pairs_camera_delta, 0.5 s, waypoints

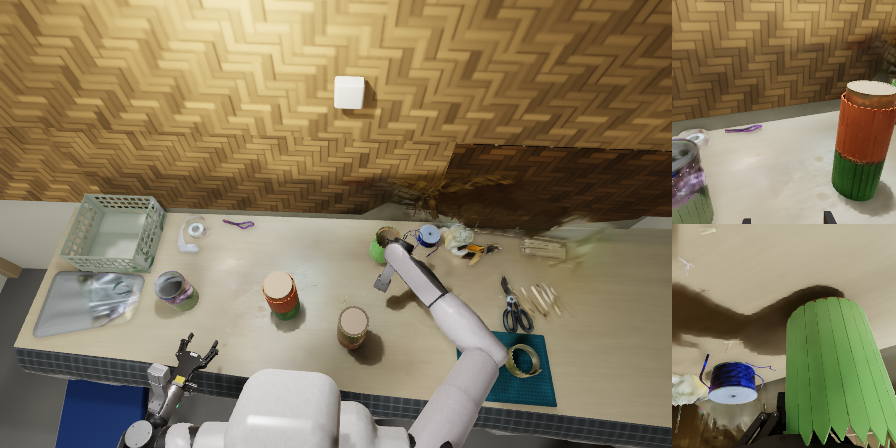R 215 76 1271, 16 -4 99, -88 -46 12, 10. L -387 340 1055, 27 -66 70, 96 26 -13, 70. Camera 1259, 2 -48 -88

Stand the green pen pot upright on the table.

R: position x=-3 y=-5 z=+8 rotation rx=-0.4 ry=+2.2 rz=-6.3 grip=-10
